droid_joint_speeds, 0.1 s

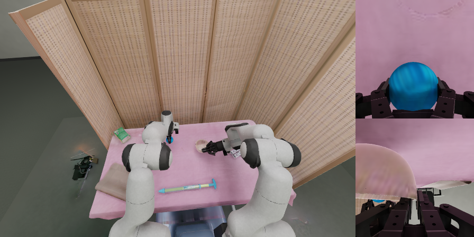R joints -13 31 4 -121 69 109 -12, 529 -133 99, 2 91 -42, -100 4 5, 7. L joints -9 39 0 -97 0 135 33, 670 144 70, 0 1 -100, -100 -5 0, 51. Camera -57 72 1115, 68 -1 -73, -4 -100 -3

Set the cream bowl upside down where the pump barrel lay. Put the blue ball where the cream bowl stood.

[0.03, -0.04, 0.00, -0.02, 0.02, 0.01, 0.13, 1.00, 0.00, 0.05, 0.00, 0.11, 0.00, -0.07, 0.00, 0.88]
